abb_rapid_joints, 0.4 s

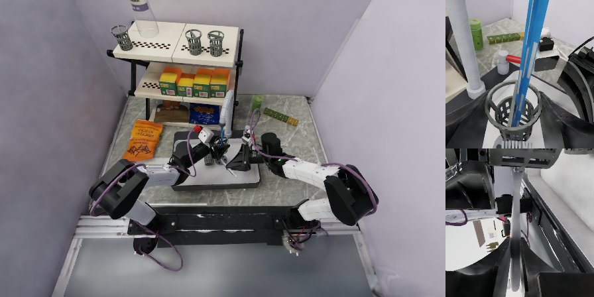R joints 29 80 32 22 -50 67, 203 -18 157, 12 95 -28, 3 -29 -96, 13. L joints -39 88 29 63 16 -7, 304 3 188, 58 -81 8, -81 -57 11, 57. Camera -131 33 864, 51 -3 -86, -3 -100 2
T_ROB_R: MoveAbsJ [29.2,80.2,32.0,21.9,-49.7,66.9], vmax, fine, tool0;
T_ROB_R: g_MoveTo 12.5;
T_ROB_L: MoveAbsJ [-39.4,88.3,29.4,62.9,16.2,-6.9], vmax, fine, tool0;
T_ROB_L: g_MoveTo 57.1;

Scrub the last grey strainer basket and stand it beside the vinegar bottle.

T_ROB_R: MoveAbsJ [29.0,80.1,31.9,22.8,-49.3,67.4], vmax, fine, tool0;
T_ROB_R: g_MoveTo 0.0;
T_ROB_L: g_MoveTo 44.8;
